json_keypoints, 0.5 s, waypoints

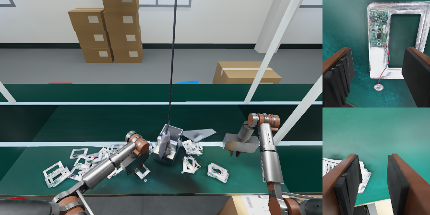R 618 -398 128, 7 -8 -99, -18 -98 6, 23. L 570 132 42, -1 0 -100, 71 -70 -1, 44. Base. Camera 153 1 865, 75 0 -66, 0 -100 0
{"right": {"points": [609.4, -389.1, 247.2, 622.1, -377.2, 126.6, 614.3, -419.4, 129.3]}, "left": {"points": [570.9, 131.6, 161.6, 592.4, 109.4, 41.4, 547.3, 154.3, 41.9]}, "base": [0.0, 0.0, 0.000]}

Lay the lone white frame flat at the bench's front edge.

{"right": {"points": [609.5, -389.2, 247.4, 622.1, -377.4, 126.8, 614.4, -419.4, 129.4]}, "left": {"points": [570.2, 131.8, 156.3, 591.3, 109.2, 36.1, 545.6, 153.8, 36.6]}}
